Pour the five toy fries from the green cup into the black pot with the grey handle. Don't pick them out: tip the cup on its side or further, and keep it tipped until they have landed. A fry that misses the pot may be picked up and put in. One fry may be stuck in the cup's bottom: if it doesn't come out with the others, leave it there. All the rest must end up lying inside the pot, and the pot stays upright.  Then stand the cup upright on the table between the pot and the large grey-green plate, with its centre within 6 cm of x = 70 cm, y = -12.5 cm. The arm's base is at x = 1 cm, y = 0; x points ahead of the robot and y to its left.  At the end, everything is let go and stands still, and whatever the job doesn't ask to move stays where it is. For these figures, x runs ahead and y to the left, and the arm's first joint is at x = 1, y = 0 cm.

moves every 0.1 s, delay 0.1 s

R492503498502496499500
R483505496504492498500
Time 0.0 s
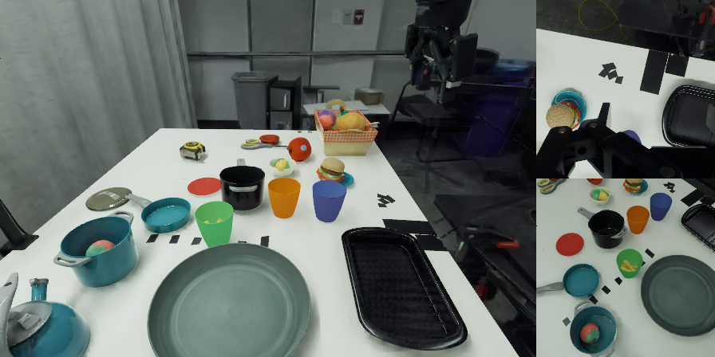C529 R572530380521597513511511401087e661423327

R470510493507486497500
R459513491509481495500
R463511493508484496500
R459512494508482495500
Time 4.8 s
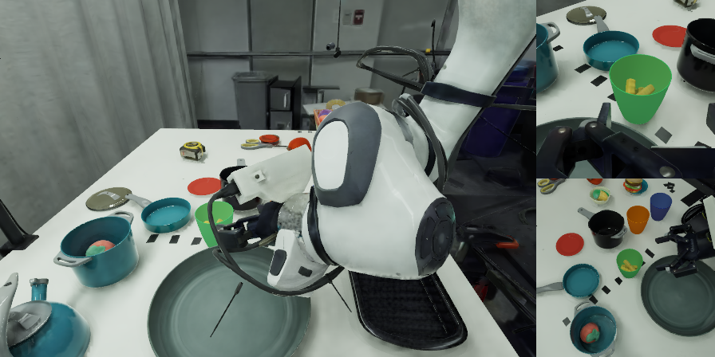C529 R484580357442547567576500565087e584452323

R495501499
R496501499
R498501500
hold
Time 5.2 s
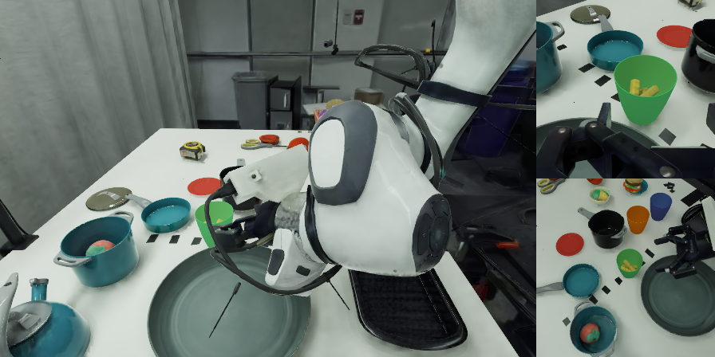C529 R482580357441547566575500567087e584452323

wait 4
R493505507
R485511513
R476518522
R470524528
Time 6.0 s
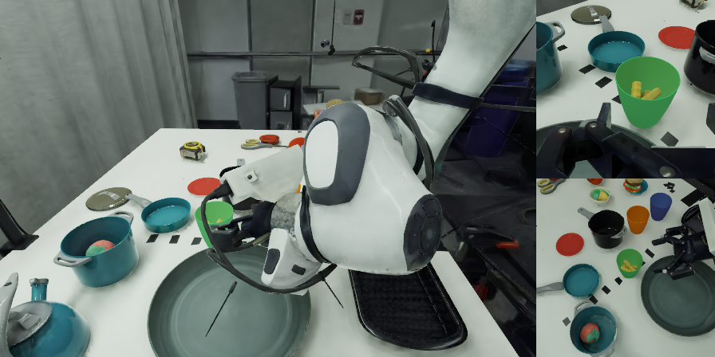C529 R480582359441547566574500567087e582455323

R473524526
R474524526
R475522524
R478518520
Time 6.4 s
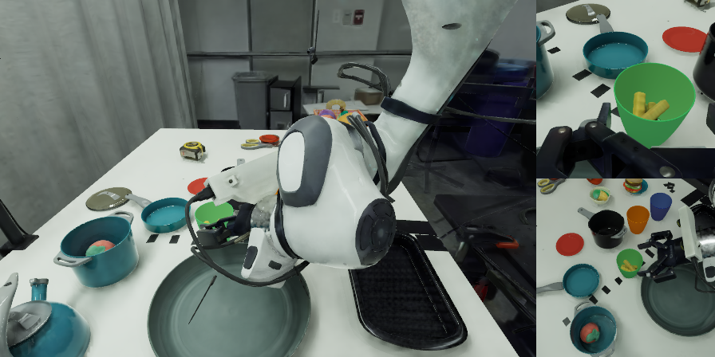C529 R473587367441547566574499567087e577462326

R481516517
R486512513
R490509509
R493507506
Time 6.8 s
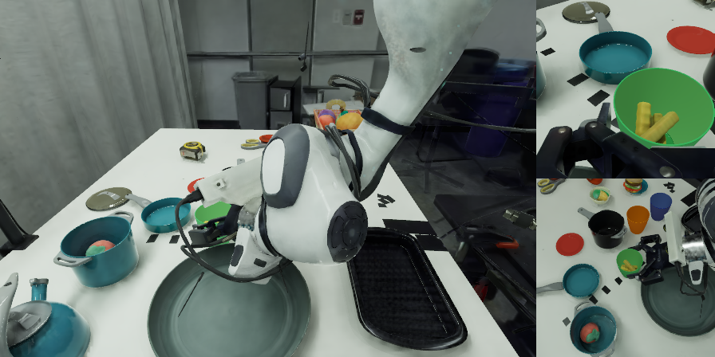C529 R468591371441547566574499567087e575467328

R495505505
R497504504
R498503504
R499502503499501500460
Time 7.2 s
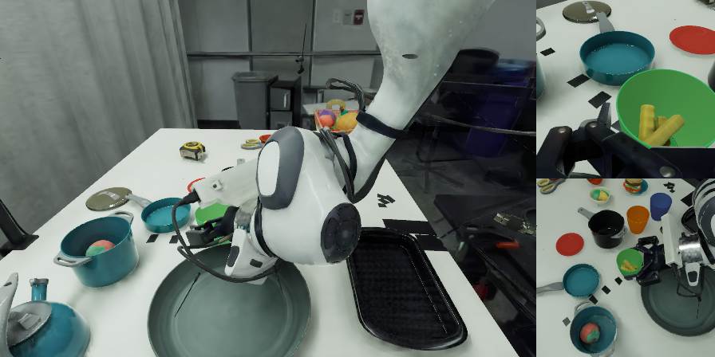C529 R467592371441546566574499567087e574468328

R500502503499501500460
R501501502499501500460
R502501500499500500460
R502501498499500500460
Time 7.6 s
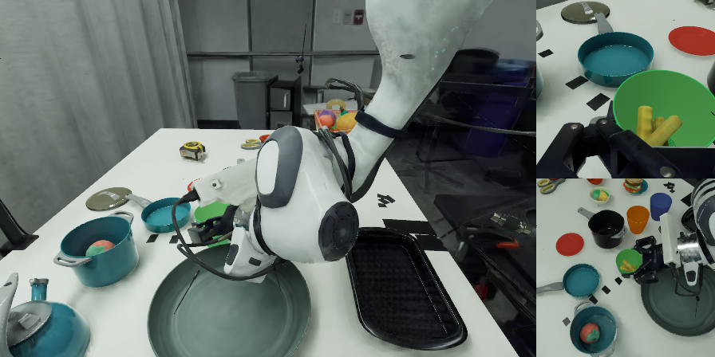C529 R467592372441547566575499567075e574468328

R503500496499500500460
R503500496
R503499496
R503489497498502501490
R503479499496503503490
R503465503492507508490
R504453508488511513490
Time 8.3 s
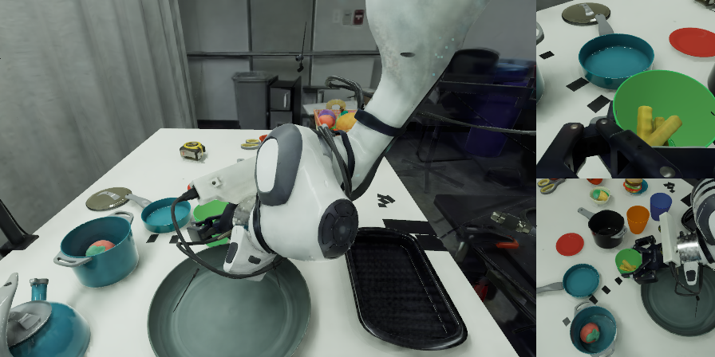C529 R466589373441546566575502566075e575467329

R507457512485514517490
R511466513484516519490
R514475514483517519490
R514481514482517520490
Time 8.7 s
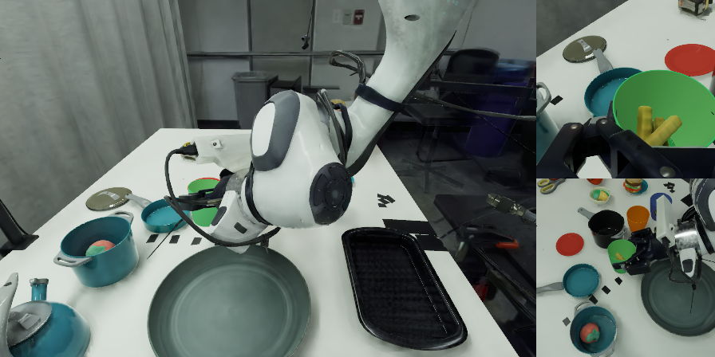C529 R464578378441545567580524555075e577462332

R513481516482517520490
R511480518483517521490
R511483512487512515490
R510488504492508509490
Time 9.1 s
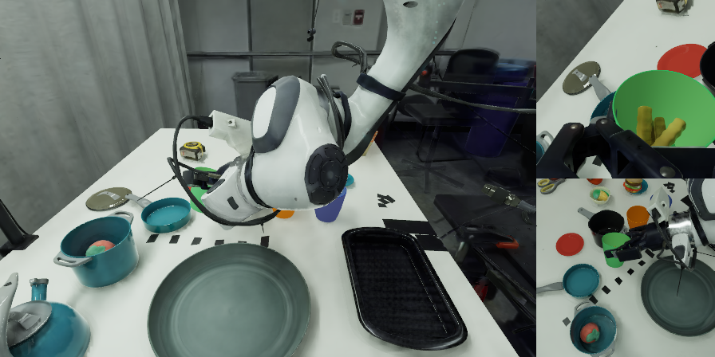C529 R465575384442544569580546538075e579460334

R510491498495504505490
R510494494497503503490
R510494494498502502490
R510494495498502502490
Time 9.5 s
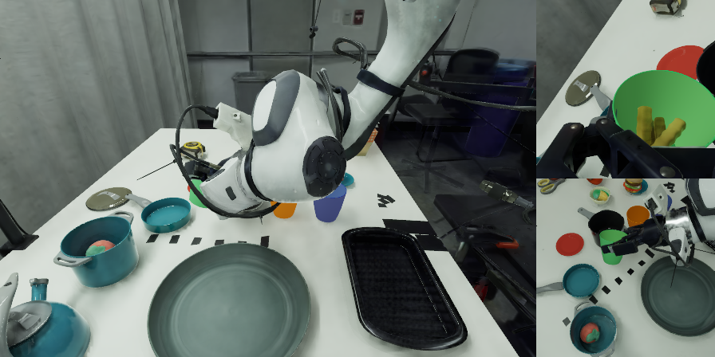C529 R465574385442544569580549535075e579459335

R509493497
R507494499
R505495501
R502498502
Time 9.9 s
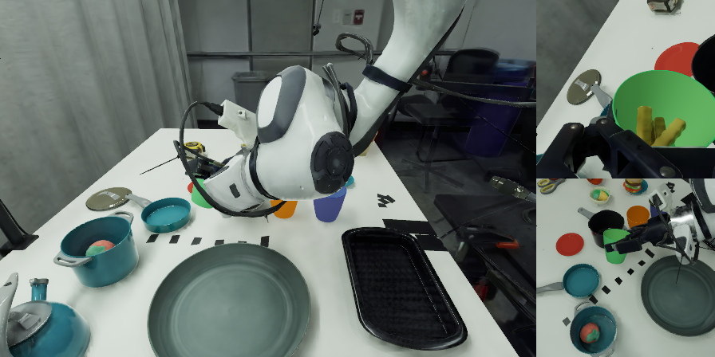C529 R467573383442545568579551533075e581457335

hold
hold
R498502500
R498502500
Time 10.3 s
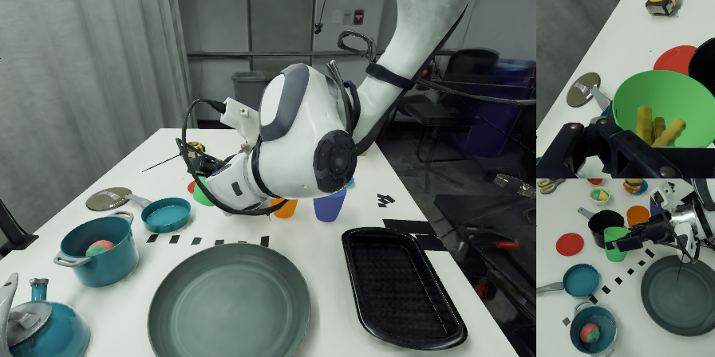C529 R468572384443544569579551533075e581457335

R498502500
R498502500
R498502500
R498502500
R498502500
R498500505498503503490
R498498509495505507490
R497492517491508512490
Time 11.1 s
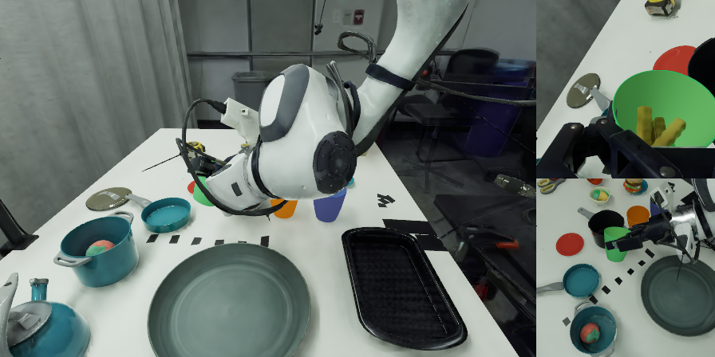C529 R468572384443544569579553531075e581457336

R496486523488510516490
R495486526487512518490
R494487527486512519490
R494489525486511520490
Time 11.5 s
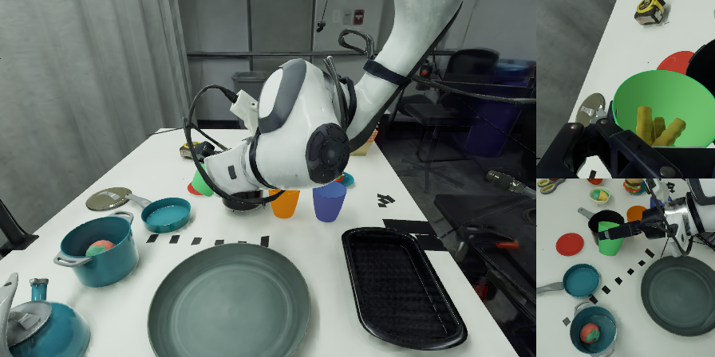C529 R468569392445543572572568514075e582457338

R494492523485511520490
R494494522485510520490
R494496521486510520490
R494498519486509520490
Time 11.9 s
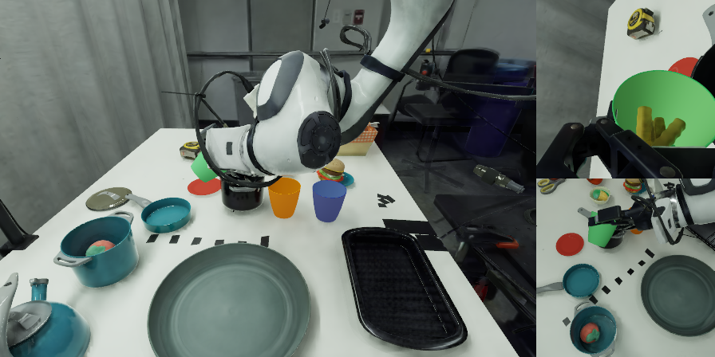C529 R468567400446541574556582495075e582457342

R494500518486509521490
R494501515486509521490
R495501514486510521490
R496501511486510521490
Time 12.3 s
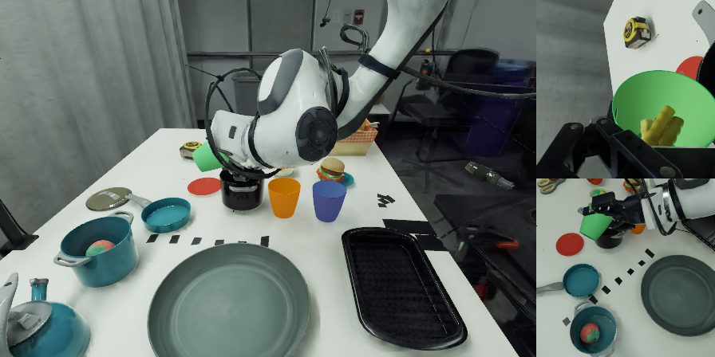C529 R469567405447541574536590476075e583457344

R497500508487510521490
R499500506487510521490
R500499505488510521490
R502500505488509521490
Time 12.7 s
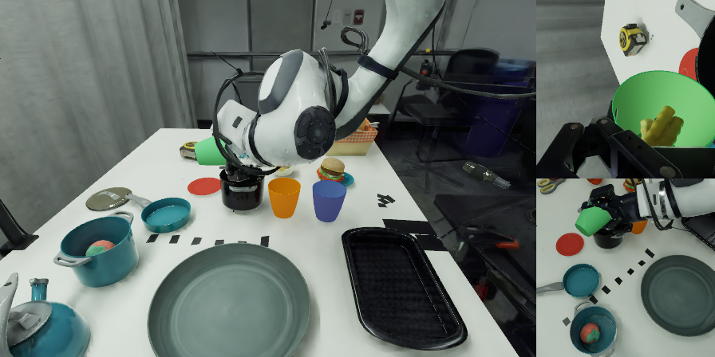C529 R469567407448540575512591460075e583458346

R503500505488509521490
R506501505488510521490
R507501504488510521490
R508501503488510521490
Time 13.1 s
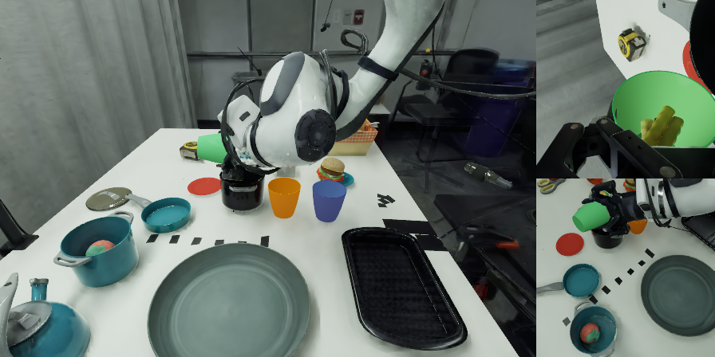C529 R471567409448538577487585449075e583458348

R508501502488509521490
R509500502488509521490
R509500502488509521490
R507499501492506515490
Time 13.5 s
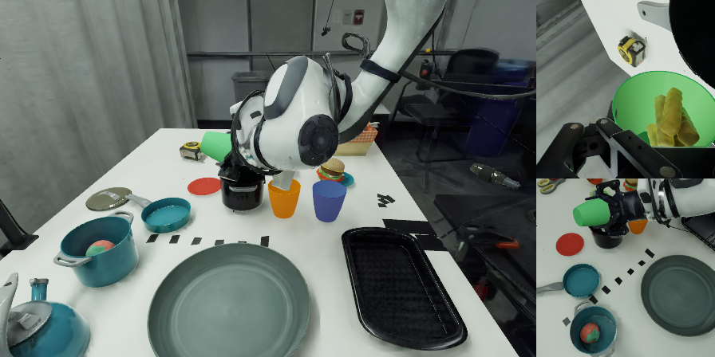C529 R473568410449537578463572441075e584458349

R505498500496503508490
R503497499499500503490
R502497499
R502497499
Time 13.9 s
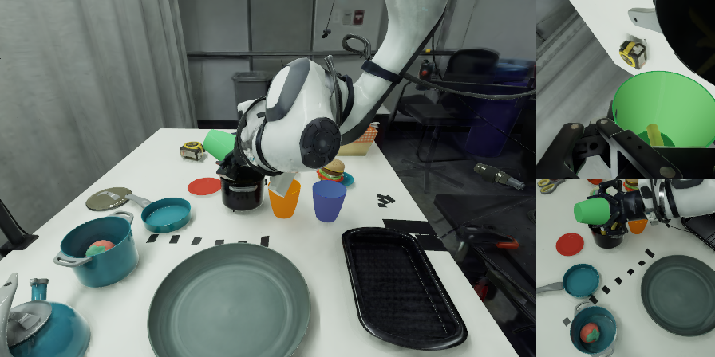C529 R473568410450536578455567440075e584458350

R502497499
R503497499
R503497499
R502497499
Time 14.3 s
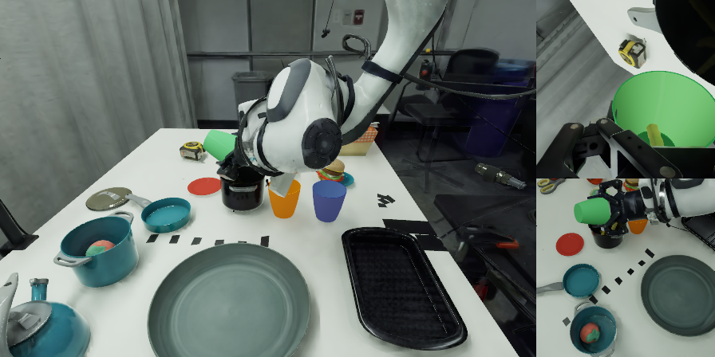C529 R473568410449536578456567440075e584458350

R501497499
R501498499
hold
hold
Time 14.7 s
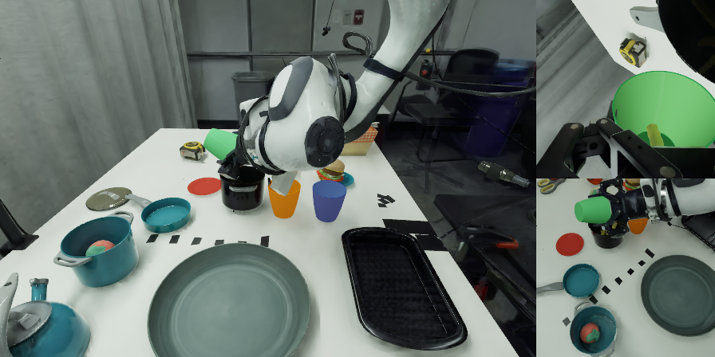C529 R474567410448536578456567440075e585457350

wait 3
R499500500502498496490
R499500500505497492490
R499499498508494486490
R499499495511492481490
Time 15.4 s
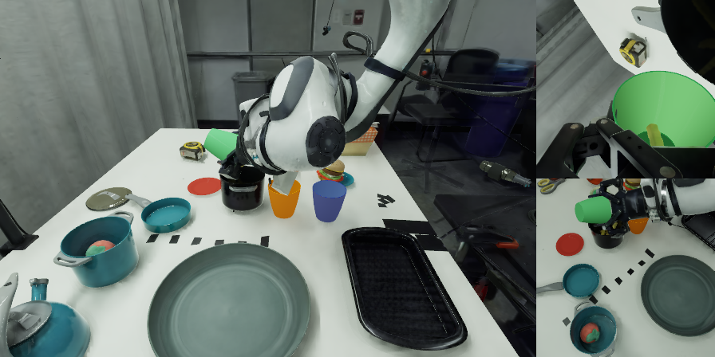C529 R474567410448536578461571441075e585457350

R500499491513491478490
R500499487513490476490
R501499484513491476490
R501498483513491475490
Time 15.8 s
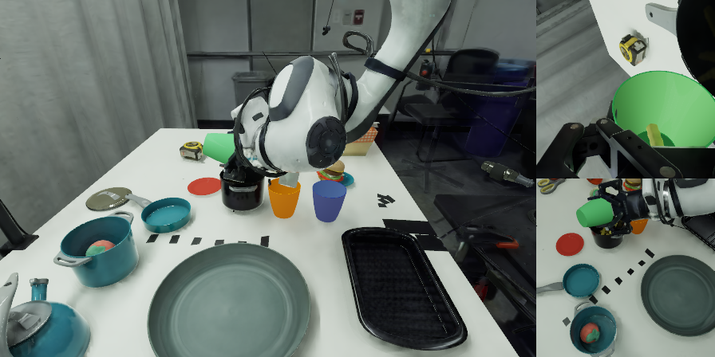C529 R474567407448537577483584449075e585456348

R502498481513491475490
R502499480514490475490
R503499478514490475490
R503499478514490476490
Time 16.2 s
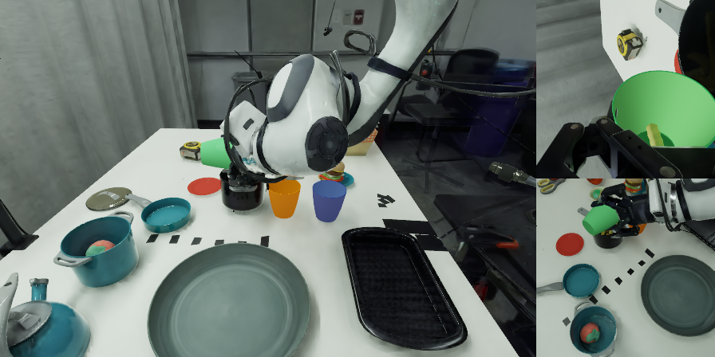C529 R473567401449539577509591460075e584455345

R503499477513491476490
R503499477514491476490
R503499477514491476490
R503500476514491476490
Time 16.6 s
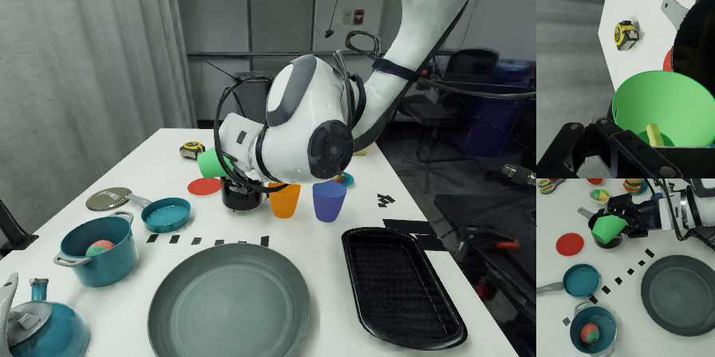C529 R473567394449540576533591474075e584454341

R503501476514491476490
R503502477514490476490
R503503478514490476490
R503504479514490476490
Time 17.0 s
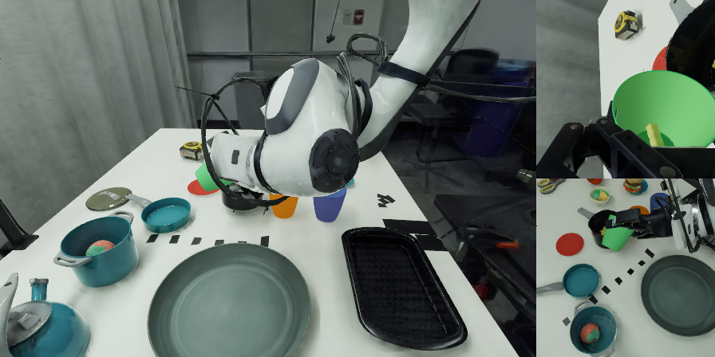C529 R474569386450542576555583491075e584454338

R503505480514490476490
R502507481513490476490
R502509483513490476490
R501510485513490477490
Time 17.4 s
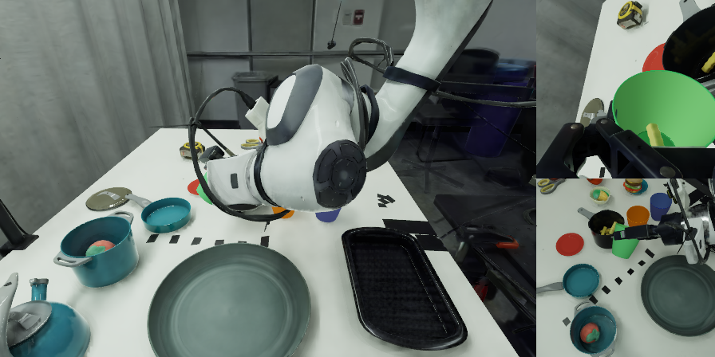C529 R474571379451543575573568508075e583454335

R500512487514490477490
R500515489514490477490
R499517492513490476490
R498518494513490476490
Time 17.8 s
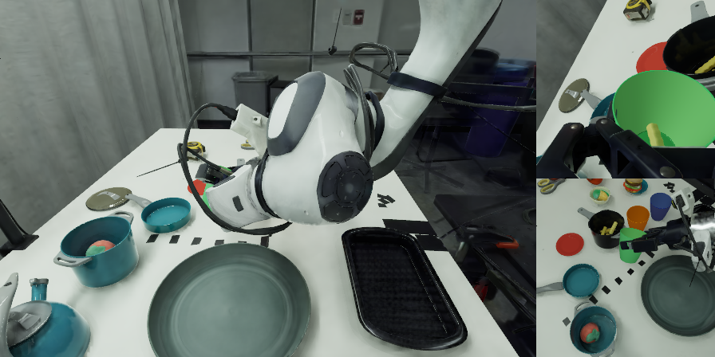C529 R475573375452545575584548525075e582455333

R497518497513490476490
R495517499513489477490
R493517500513489477490
R491516501512489477490
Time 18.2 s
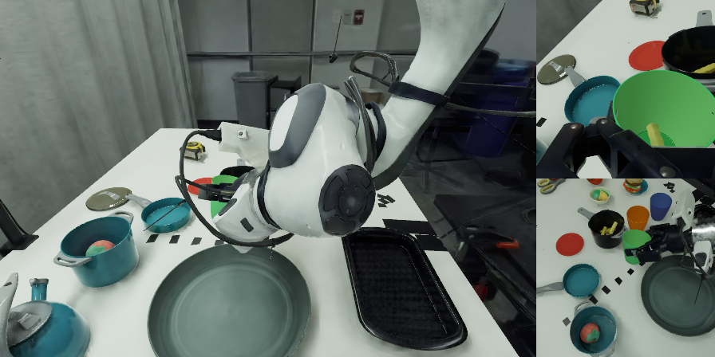C529 R477577375453546576588524540075e581456332

R490519500511490479490
R490523499509491482490
R489530499506494488490
R489535499503497492490
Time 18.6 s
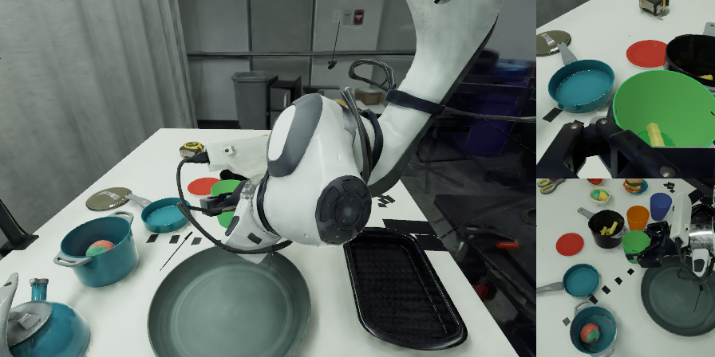C529 R477581375454546576587504550075e579459332

R488533499501498496490
R488528499
R487521499
R487516499
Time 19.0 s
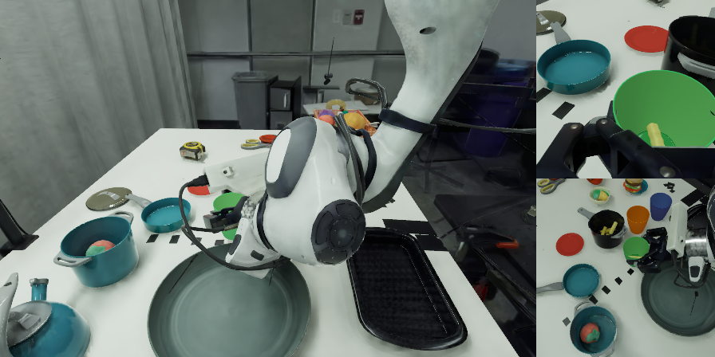C529 R478589375456547576586500550075e577463332

R487512499
R487510499
R488508499501499500514
R489507499501499500513
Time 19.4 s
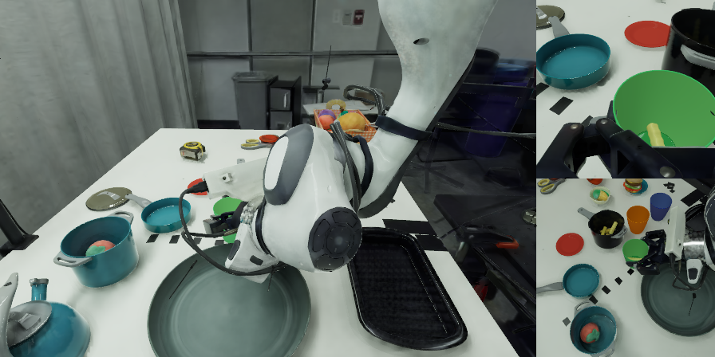C529 R477590375456548576586500550075e576465332

R491506500501499500513
R492506500500499500508
R492505500
R492505500
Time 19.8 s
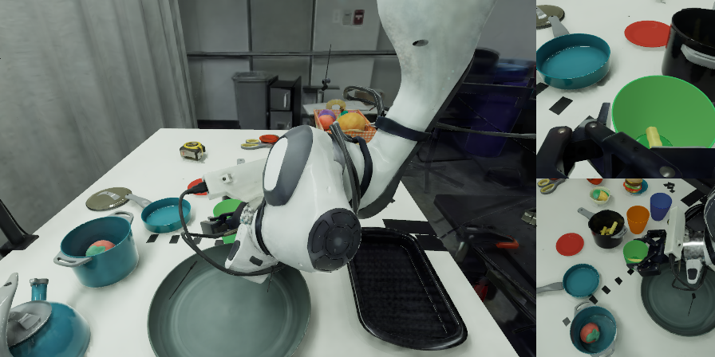C529 R477590375456547576586500550087e576465331

R495503496
R499501493
R503497487
R508493482
R514483474
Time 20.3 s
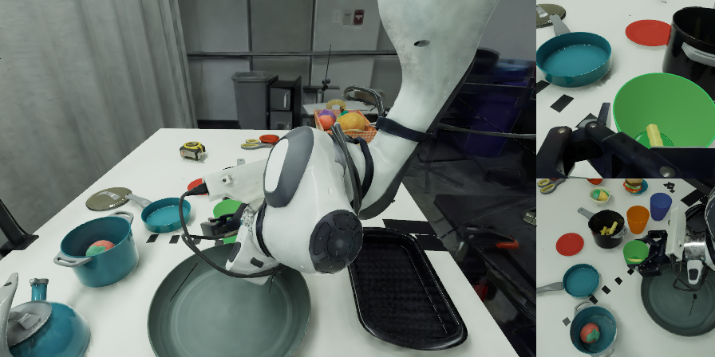C529 R478591373455548576586499551087e576464330

R518474468
R524457462
R528444458
R523453469
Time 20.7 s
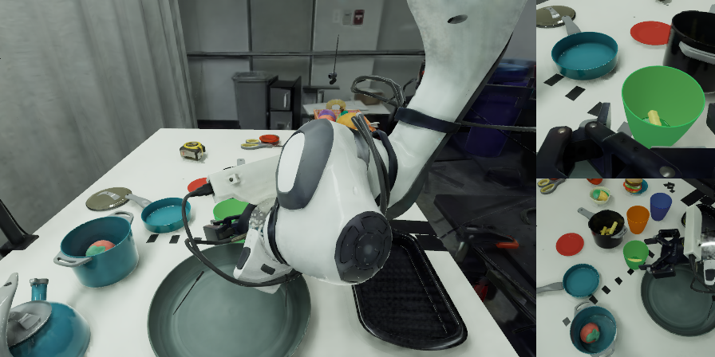C529 R482582363454547575585500552087e580457327

R518468482
R513485494
R509497501
R505502502
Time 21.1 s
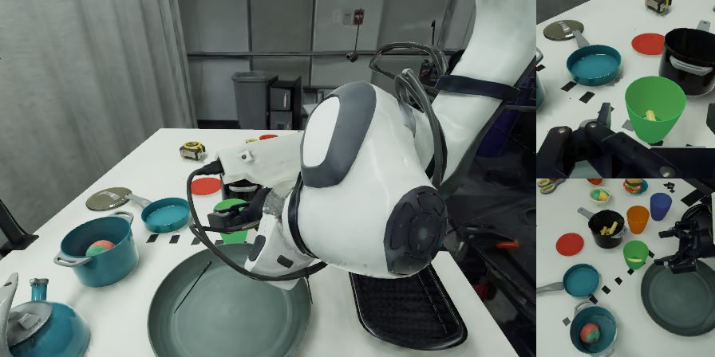C529 R485574359453547575585501552087e586450324

R502502501
hold
hold
R497499500
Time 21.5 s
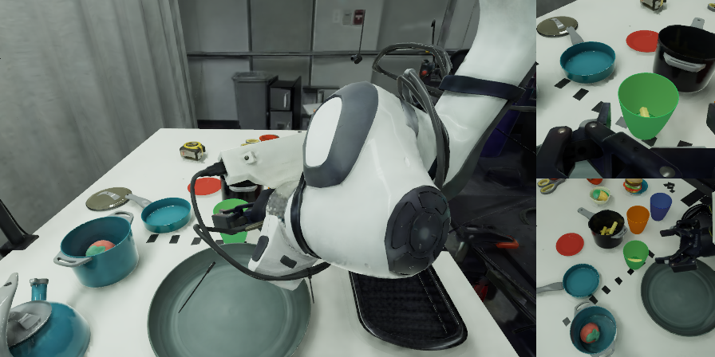C529 R487574359455548576586500551087e586449324

R496499500
R496499499
R497499498
R498500498
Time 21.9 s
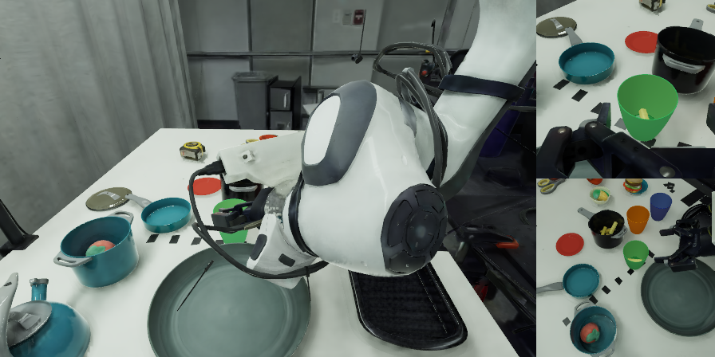C529 R486574359455547576586500551087e586449324

R499501499
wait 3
R499502500
R499502500
R499502500
R499502500
R499502500
R499502500
R499502500
R499502500
hold
hold
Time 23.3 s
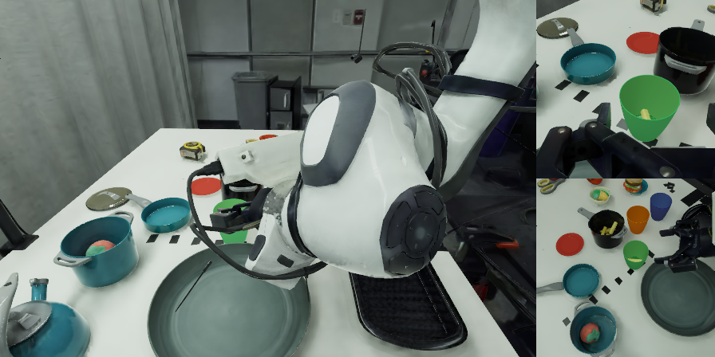C529 R486574359455547576586500551087e586450324

hold
hold
hold
hold
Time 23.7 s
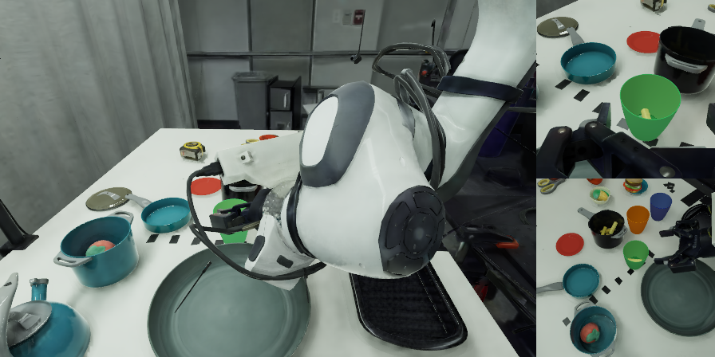C529 R486574359455547576586500551087e586450324

done
